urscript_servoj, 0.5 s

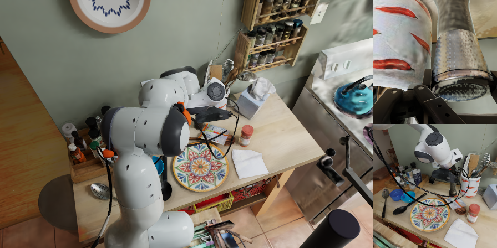R joints -7 16 -26 -121 69 157 -85, 574 -353 178, 59 -6 -81, 11 99 1, 63. Camera -236 -39 1126, 59 -18 -79, -29 -96 0
servoj([-0.1259, 0.2733, -0.4486, -2.1138, 1.2092, 2.7344, -1.4896])
rq_move(72)

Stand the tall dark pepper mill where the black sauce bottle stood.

servoj([-0.0709, 0.1333, -0.4550, -2.2476, 1.1220, 2.7877, -1.4391])
rq_move(107)
